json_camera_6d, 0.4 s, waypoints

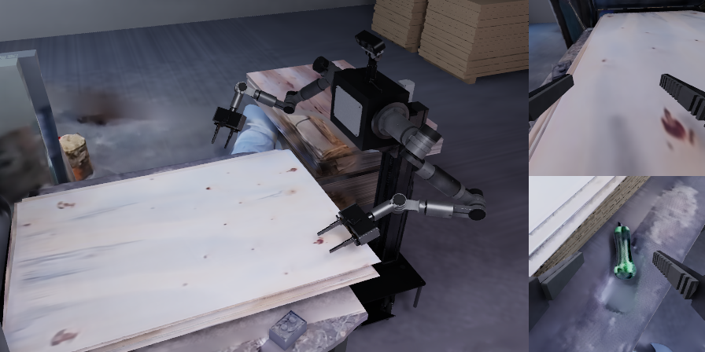R -225 -163 2335, -37 93 -2, -83 -32 46, 73. L 225 238 1687, -88 48 -6, -33 -51 79, 92. Base. Camera 1328, 0 -83 -56
{"right": {"position": [-0.225, -0.163, 2.335], "rotation": [-0.416, -0.186, -0.890, -0.830, -0.322, 0.455], "gripper": 0.073}, "left": {"position": [0.225, 0.238, 1.687], "rotation": [-0.348, -0.716, -0.605, -0.335, -0.508, 0.794], "gripper": 0.092}, "base": [0.000, 0.000, 0.000]}

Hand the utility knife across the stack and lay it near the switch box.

{"right": {"position": [-0.257, -0.112, 2.350], "rotation": [-0.386, -0.170, -0.907, -0.859, -0.291, 0.420], "gripper": 0.072}, "left": {"position": [0.225, 0.237, 1.687], "rotation": [-0.348, -0.717, -0.604, -0.335, -0.507, 0.795], "gripper": 0.092}, "base": [0.000, 0.000, 0.001]}
